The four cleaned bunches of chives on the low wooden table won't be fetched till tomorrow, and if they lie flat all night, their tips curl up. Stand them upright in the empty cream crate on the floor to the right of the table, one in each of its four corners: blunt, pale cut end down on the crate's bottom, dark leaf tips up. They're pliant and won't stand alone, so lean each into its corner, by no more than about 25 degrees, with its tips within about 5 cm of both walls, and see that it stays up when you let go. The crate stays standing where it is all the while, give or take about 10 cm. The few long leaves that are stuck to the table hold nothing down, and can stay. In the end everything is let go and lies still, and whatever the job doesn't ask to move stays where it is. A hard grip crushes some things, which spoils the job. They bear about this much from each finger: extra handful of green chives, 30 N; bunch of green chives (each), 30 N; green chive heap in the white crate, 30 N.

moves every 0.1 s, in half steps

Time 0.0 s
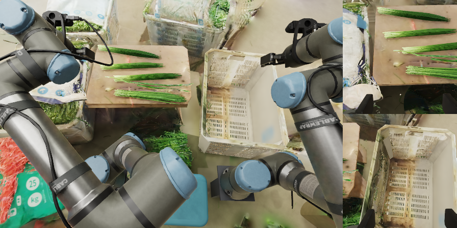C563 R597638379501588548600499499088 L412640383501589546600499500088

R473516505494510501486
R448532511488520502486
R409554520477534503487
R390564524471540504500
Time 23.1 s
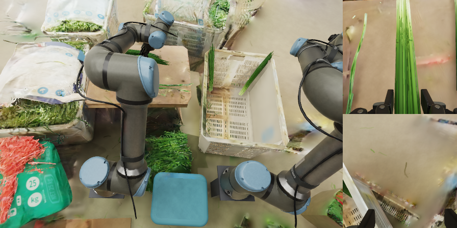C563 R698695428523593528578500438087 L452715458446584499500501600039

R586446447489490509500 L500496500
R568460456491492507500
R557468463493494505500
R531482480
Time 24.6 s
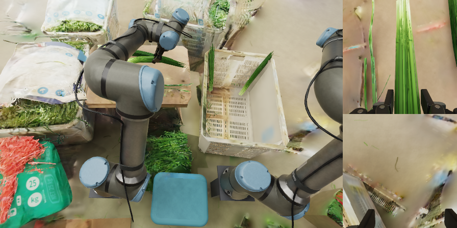C563 R711687420517596524581500442087 L476705448455589505513500599039

L637450435496520481500
L639448437498520482500
L639450437496520481500
L639452437496520481500
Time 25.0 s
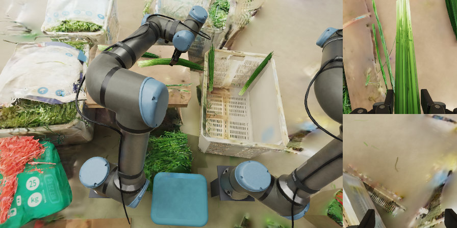C563 R711687420517596524581500442087 L504695434469595509527500596039

L639454437494522483500
L641454436494522483500
L642458434492522483500
L642466434492520483500
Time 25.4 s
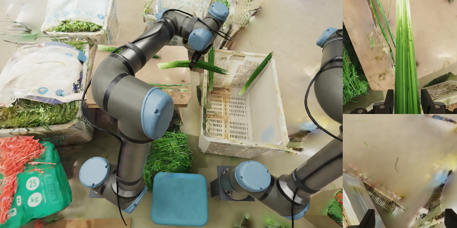C563 R711687420517596524581500442087 L530687422480598508540500592039

L642472432492520483500
L642476432490520483500
L642482430488522482500
L644488430488522482500
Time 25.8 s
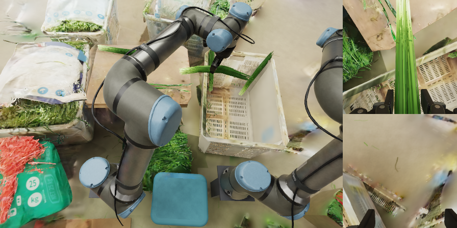C563 R711687420517596524581500442087 L556682410493600504552500585039

L645500426488520480500
L643508424486520480500
L639526423484520480500
L635536423482520480500
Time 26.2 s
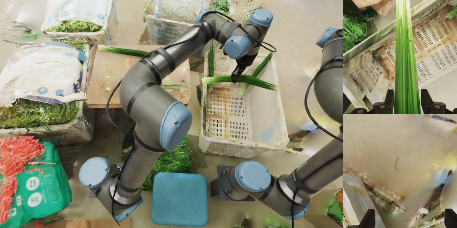C563 R711687420517596524581500442087 L579683397504600497562500579039

L629558422481518477500
L623570423479516477500
L613590424479514477500
L604600427477512479500
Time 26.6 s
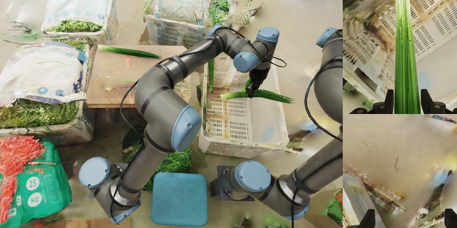C563 R711687420517596524581500442087 L604697382519596482570500571039

L594612430477512479500
L588620431477510479500
L579626432477508479500
L575630433476508481500
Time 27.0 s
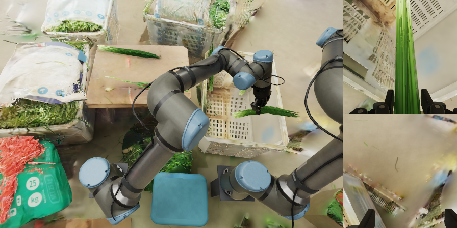C563 R711687420517596524581500442087 L620718369530589466574500567039

L567634438476508481500
L565636438478508483500
L560638439480506483500
L560640439480506485500
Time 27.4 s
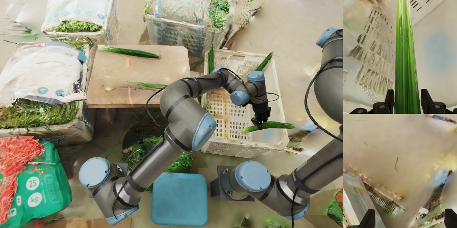C563 R711687420517596524581500442087 L632743358538580453577500563039

L553634446484504486500
L547626452485504490500
L535608460491502493500
L528592467493502495500
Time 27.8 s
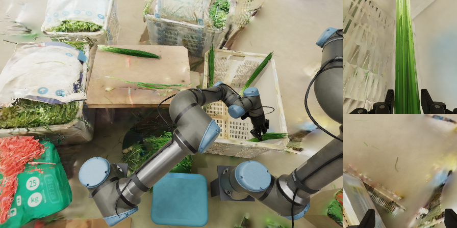C563 R711687420517596524581500442087 L639763351542574447579500562039

L517568476
L512554483
L507528491
L505514495
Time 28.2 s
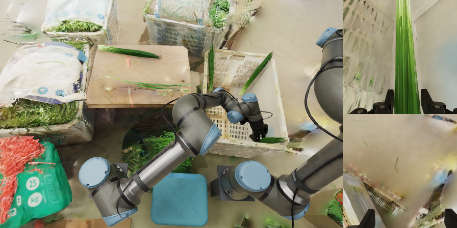C563 R711687420517596524581500442087 L642773348542572446579500561039

hold
hold
hold
hold
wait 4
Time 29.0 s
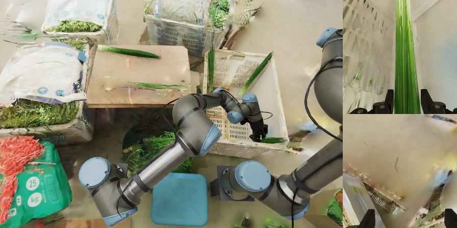C563 R711687420517596524581500442087 L642773347542572445579500561039

L500502500500500500514
L500504500500500500514
L484480518500498500514
L469456534
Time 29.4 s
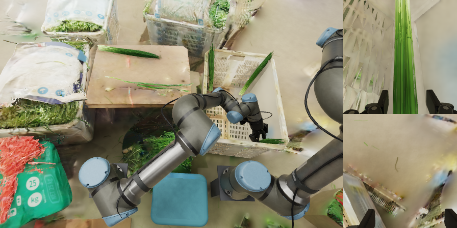C563 R711687420517596524581500442087 L640772349543572446579500562053

L437426562505496505500
L422414575509496507500
L400414584513492510500
L396420583513490510500
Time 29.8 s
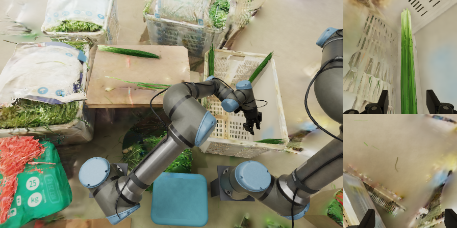C563 R711687420517596524581500442087 L626757362541577451576500565053

L388426584515488512514
L386426584516490514514
L382430584516488516514
L382434584516488516500
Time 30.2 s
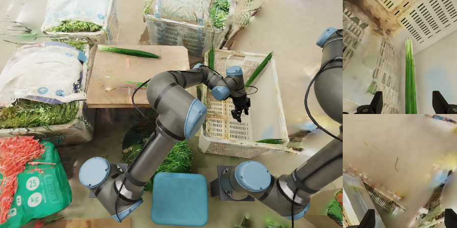C563 R711687420517596524581500442087 L608746375538584460572500569067

L380438583516488516500
L380440583516488516500
L378442583516488516500
L376444583516486518500
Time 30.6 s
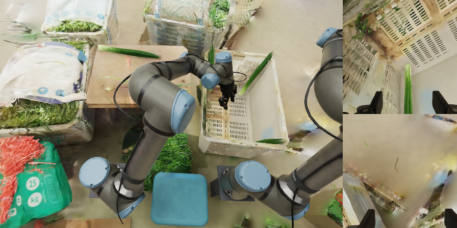C563 R711687420517596524581500442087 L583734392530592474566500576067

L374448583516488518500
L374450583516486518500
L374454583514488518500
L374454583514486520500
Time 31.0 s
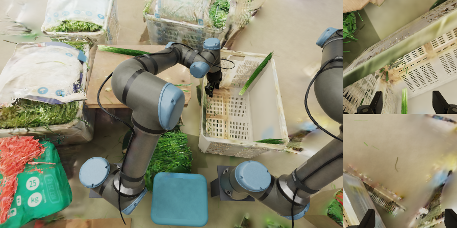C563 R711687420517596524581500442087 L563726406522596484560500580067

L372458584513486522500
L372460584513486522500
L370466584513486522500
L372466586514488520500
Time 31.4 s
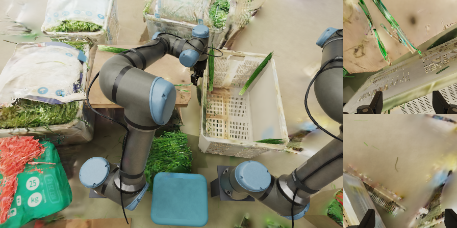C563 R711687420517596524581500442087 L537719423508599494551501586067

L370468586513486522500
L370470586513486522500
L368474586511486522500
L368476588511486522500
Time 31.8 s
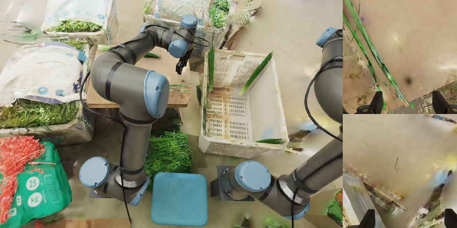C563 R711687420517596524581500442087 L513714439495600502544500590067

L368480588511486524500
L368488586511486524500
L368492586509486523500
L368494586509486523500
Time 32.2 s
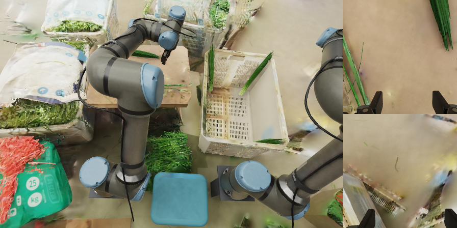C563 R711687420517596524581500442087 L492711453482598507536500593067

L368496586507486525500
L368498586507486525500
L368500586507486525500
L368502584507486525500
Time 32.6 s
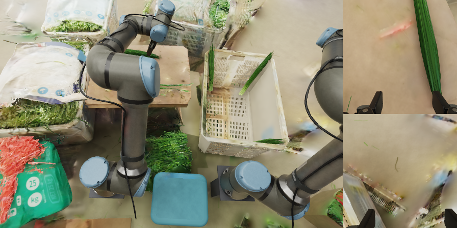C563 R711687420517596524581500442087 L465711471464593510527500596067

L368504584505486525500
L370506584505486525500
L383506576505488521500
L394506567504490519500
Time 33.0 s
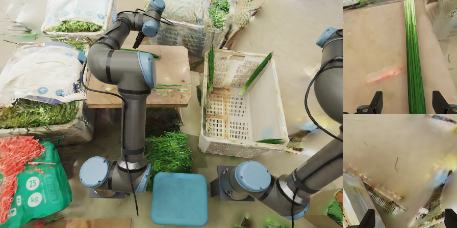C563 R711687420517596524581500442087 L445711485451587510520500598067

L414504553502492516500
L428504545500492514500
L459502523501496508500
L481502510
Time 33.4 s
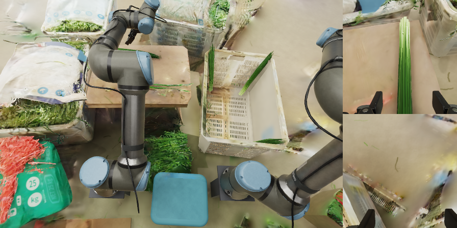C563 R711687420517596524581500442087 L432712493444582508515500599067

hold
hold
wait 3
L498540500
L496584499
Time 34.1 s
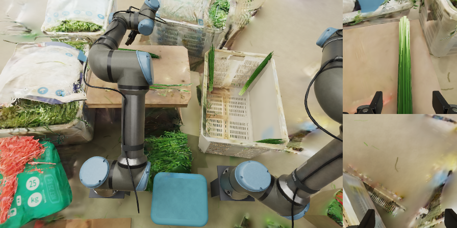C563 R711687420517596524581500442087 L432713493443582509515500599067

L496616499
L496614499498502500500
L498590500498502500483
L500568498500502500483
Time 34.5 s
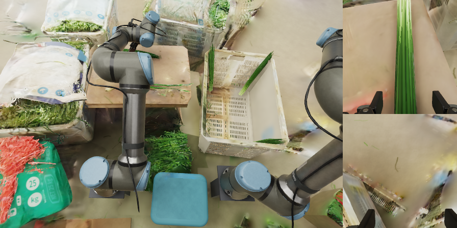C563 R711687420517596524581500442087 L431734494443582509516500599060

L500536498500500500467
L500520498500500500481
L500506498498500500484
L502506500
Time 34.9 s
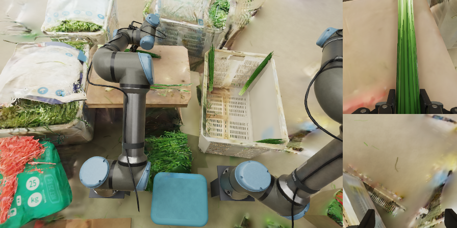C563 R711687420517596524581500442087 L431736494443582509516500599034

L500506498
L502504500
L500504498
L500504498
L500504498
L500504498
L504468497
L509434493500504500500
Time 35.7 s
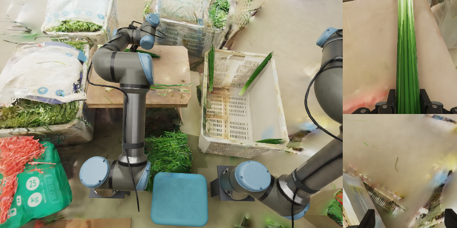C563 R711687420517596524581500442087 L431734493444582509516501599034

L528402484500512500500
L544394475500518498500
L552414468500520498500
L551434468500520498500
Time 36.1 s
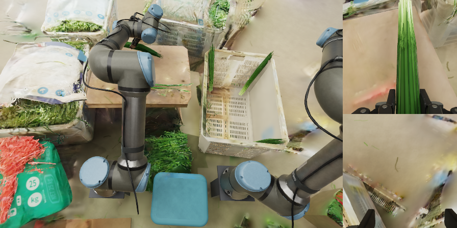C563 R711687420517596524581500442087 L438719489445583514525501597034

L531466480500512498500
L513484492
hold
L500496502
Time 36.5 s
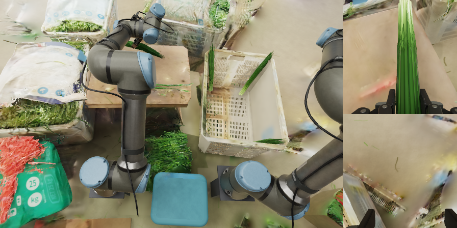C563 R711687420517596524581500442087 L442715487447583516530501595034

L500496502
hold
hold
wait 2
L531486478498512498500
